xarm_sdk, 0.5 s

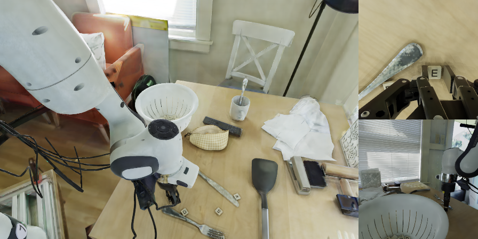R 444 -55 15, 0 0 -100, 12 99 0, 27. Camera 328 -348 688, 35 63 -70, 87 -50 -2
arm.set_servo_cartesian([443.9, -54.7, 15.0, -179.9, -0.2, 173.3])
arm.set_gripper_position(259)

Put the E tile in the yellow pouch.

arm.set_servo_cartesian([455.8, -53.5, 36.0, -179.9, -0.1, 175.2])
arm.set_gripper_position(0)
